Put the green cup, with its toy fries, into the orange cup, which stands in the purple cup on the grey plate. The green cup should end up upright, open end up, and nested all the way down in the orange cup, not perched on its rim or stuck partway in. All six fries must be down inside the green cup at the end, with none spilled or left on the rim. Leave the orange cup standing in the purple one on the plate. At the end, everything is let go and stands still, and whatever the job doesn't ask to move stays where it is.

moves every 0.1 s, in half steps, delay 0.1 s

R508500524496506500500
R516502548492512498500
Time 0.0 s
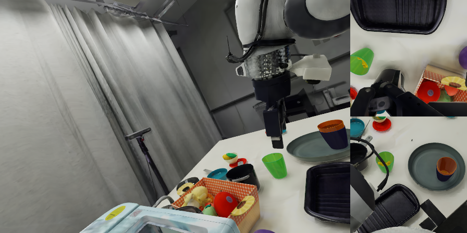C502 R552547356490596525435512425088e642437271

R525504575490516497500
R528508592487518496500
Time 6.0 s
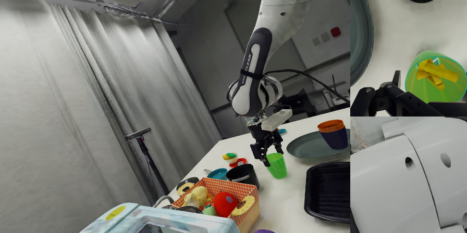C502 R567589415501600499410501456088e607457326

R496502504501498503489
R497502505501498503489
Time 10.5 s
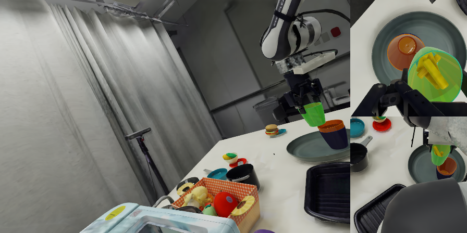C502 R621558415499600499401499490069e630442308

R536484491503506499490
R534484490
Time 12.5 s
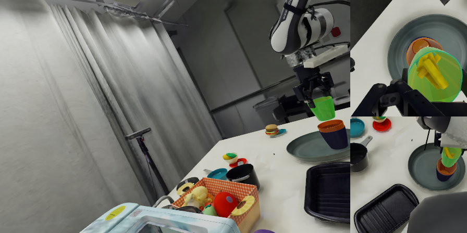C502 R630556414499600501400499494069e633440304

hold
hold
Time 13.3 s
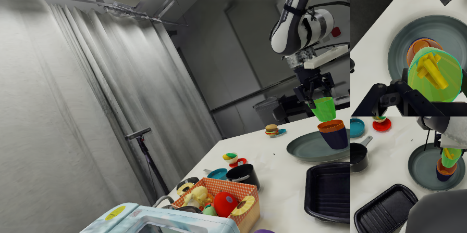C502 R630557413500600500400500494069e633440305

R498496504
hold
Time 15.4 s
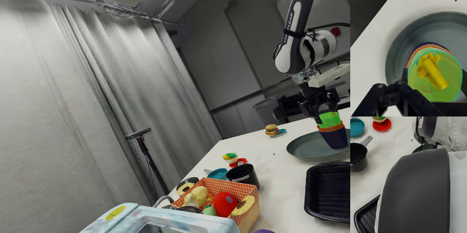C502 R630573415503600498400502496069e628445315

R493524496506496505490
R494524495506496505490
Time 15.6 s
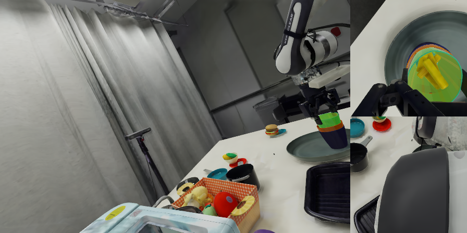C502 R630574415502600499400502496069e628445315

R496524496506496505490
R496522496506496505490
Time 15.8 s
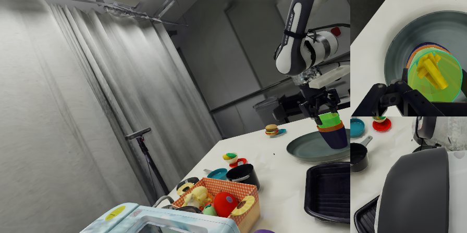C502 R630574415502600499400502496069e628445315

R496522496504496504519
R496520496504496504519
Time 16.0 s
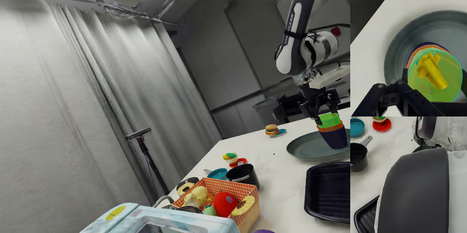C502 R630574415502600499400502496069e628445315

R496520496504496504519
R496516498504498504512
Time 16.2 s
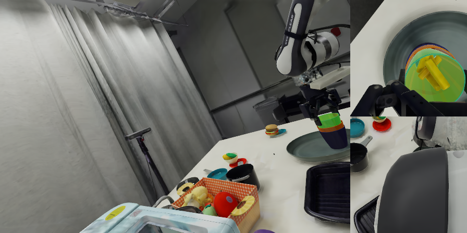C502 R630576414502600500400501496080e628445316

hold
R501494503
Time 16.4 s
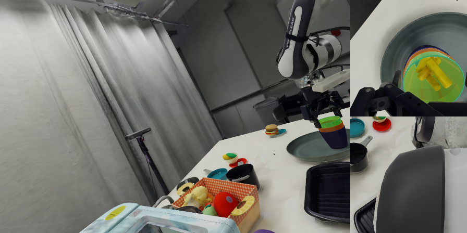C502 R629578414501600500400501495088e628445316

R501490503
R501490503
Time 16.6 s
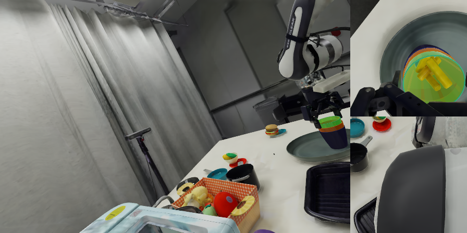C502 R630578414500600501400500495088e628445316

R498490499
R498490499
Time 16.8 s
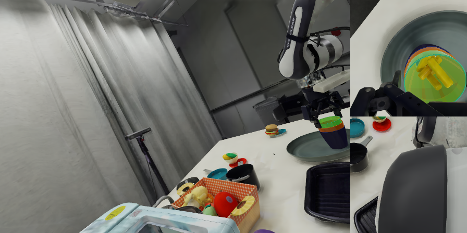C502 R630578414500600501400500495088e628445316

R498492499
R499496497
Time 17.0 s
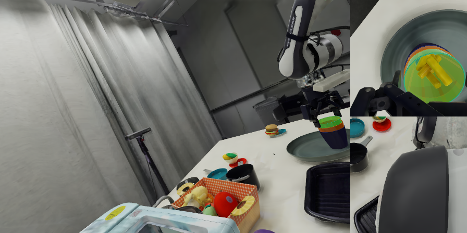C502 R630577415500600502400500495088e628445316

R500500496
R500502496
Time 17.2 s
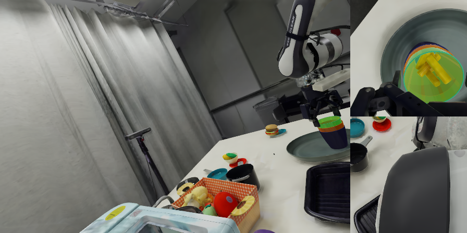C502 R629577415500600502400500495088e628445316

R500502496
R500492496
R500482496
R500458496
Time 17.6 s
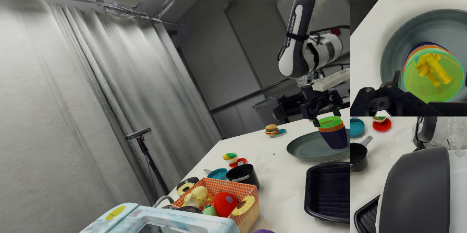C502 R629577415500600502400500495088e628445315

R500436496
R502412496
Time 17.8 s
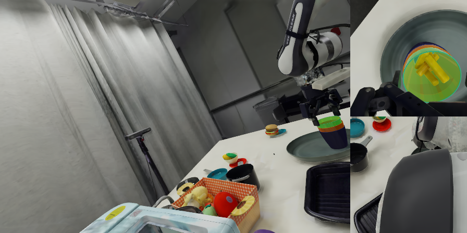C502 R629575415499600502400499495088e629444314

R505398498
R509406500
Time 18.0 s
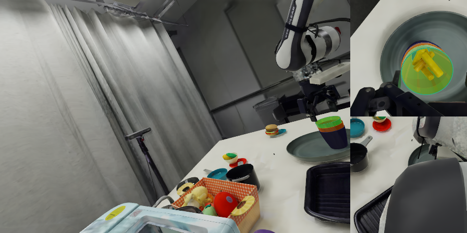C502 R628569414498600502400498494088e630443311

R511420501498502495500
R513450502498504495500
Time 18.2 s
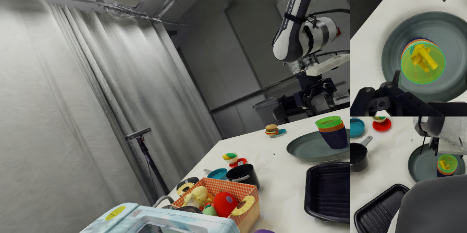C502 R628561414497600502400497493088e632441307

R513476502499504493500
R514494503497504492500
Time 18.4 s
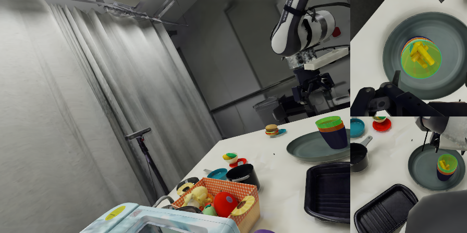C502 R628557414497600503400497493088e633440305

R513500502497504492500
R512502504496504494500
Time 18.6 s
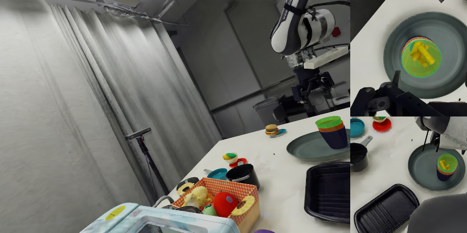C502 R628557414497600503400497493088e633440304

R512500504498504495500
R509500504498504495500
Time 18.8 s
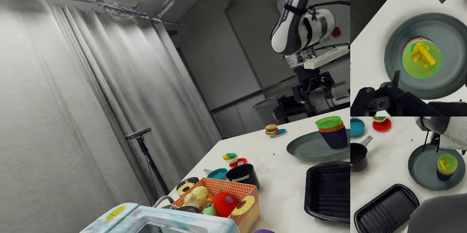C502 R629557414498600502400498494088e633440304

R506500505
R501500507
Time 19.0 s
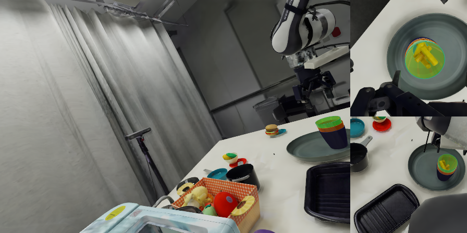C502 R630557414499600502400499495088e633440304

R497502505
R497504505
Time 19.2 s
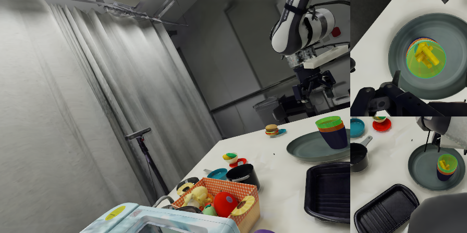C502 R630556414500600502400500495088e633440304

R498504504
hold
